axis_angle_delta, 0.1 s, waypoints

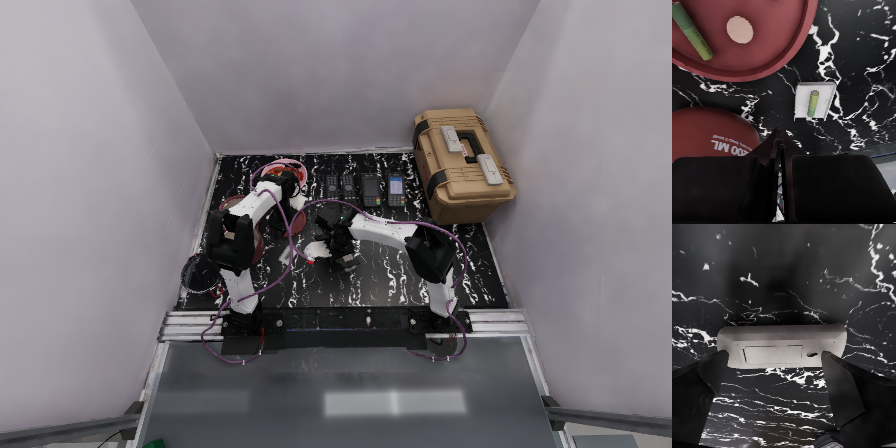R 228 8 38, -5 20 -98, 90 44 4, 92. L 291 228 71, -4 2 -100, -52 -85 0, 0. Camera -179 32 952, 50 0 -86, -1 -100 0

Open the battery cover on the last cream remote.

right position: 0.0 -0.4 -1.1; rotation: 0.07 -0.74 -0.66 1.3; gripper: 9.2
left position: 0.0 0.0 0.0; rotation: 0.35 -0.60 -0.72 0.1
